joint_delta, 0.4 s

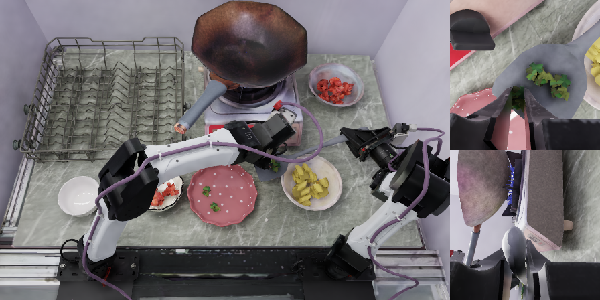R joints -37 106 27 73 -66 75, 346 -355 124, 87 49 -3, 5 -16 -99, 13. L joints -61 118 98 -38 -18 -23, 273 -111 108, 51 -30 -80, -54 -84 -3, 14. Camera -179 23 956, 48 -4 -87, -1 -100 4

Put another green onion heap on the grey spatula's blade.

R499498499498504499487 L509526541498524518486
